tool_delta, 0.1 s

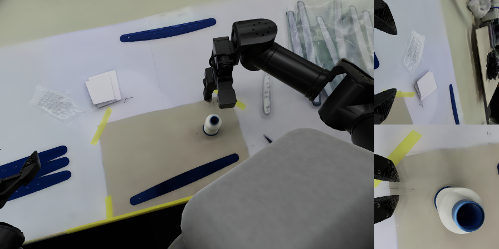R 98 840 311, 0 99 -14, -99 -1 -11, 22. L -442 644 102, 4 58 81, 100 4 -7, 92. Camera 860, 0 97 25, 100 0 0

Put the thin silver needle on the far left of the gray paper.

R500499502501500500491
